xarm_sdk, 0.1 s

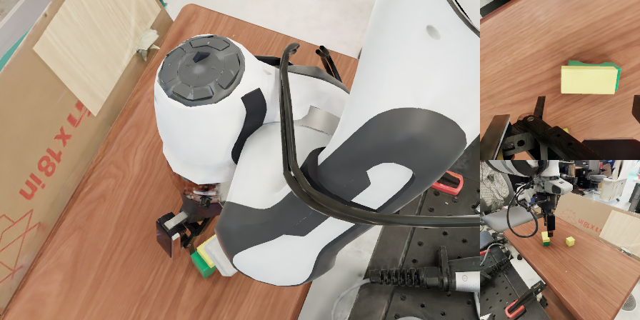R 520 78 70, 0 -1 -100, 41 91 -1, 87. Camera 356 350 863, 20 -41 -89, -90 -44 0
arm.set_servo_cartesian([520.1, 77.7, 69.9, -179.5, -0.1, 156.0])
arm.set_gripper_position(841)

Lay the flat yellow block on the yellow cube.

arm.set_servo_cartesian([507.7, 84.0, 66.4, -179.9, 0.1, 154.5])
arm.set_gripper_position(850)
